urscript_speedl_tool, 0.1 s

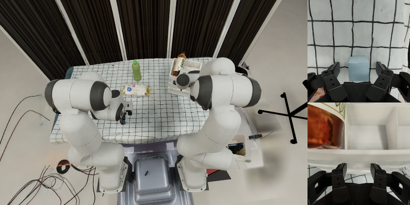R 194 964 743, 15 83 54, 97 -1 -25, 46. L -245 1087 528, 0 100 0, 4 0 -100, 70. Camera 1112, -2 85 52, 100 2 0

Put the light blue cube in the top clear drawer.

speedl(in_tool([0.000, 0.000, 0.000, 0.00, 0.00, 0.00]), a=5) # right
rq_move(110) # right
speedl(in_tool([-0.006, -0.001, -0.006, 0.01, -0.03, 0.01]), a=5) # left
rq_move(56) # left
